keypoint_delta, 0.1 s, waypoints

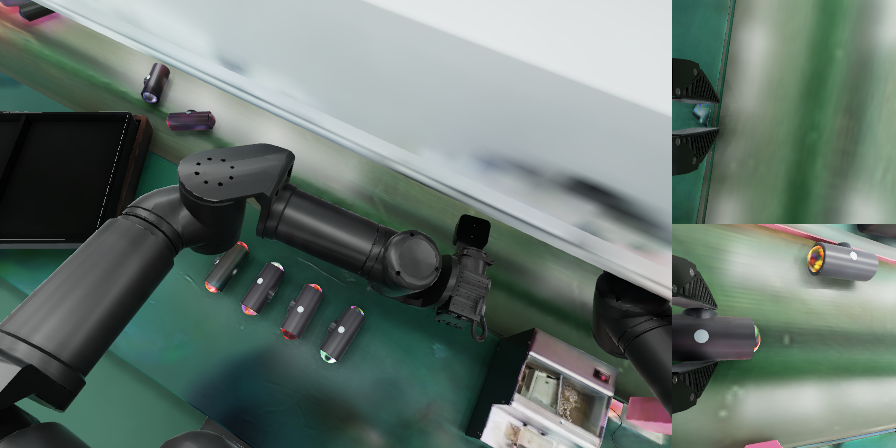R 556 740 133, 46 88 -14, -45 9 -89, 49. L 212 749 163, 8 99 6, 94 -5 -35, 23. Camera 780, 0 91 41, 100 0 0

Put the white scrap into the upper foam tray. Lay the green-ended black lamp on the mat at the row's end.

R492489505481504461516497536 L487485504474502505518499489
